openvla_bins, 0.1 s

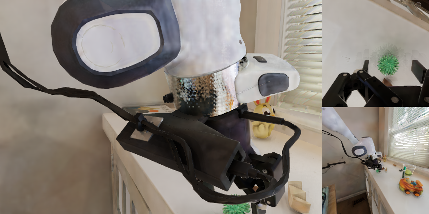R 101 136 388, 25 87 43, -71 -14 69, 76. Camera 238, 0 -98 -20

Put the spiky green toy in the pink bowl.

128 128 128 128 128 128 105
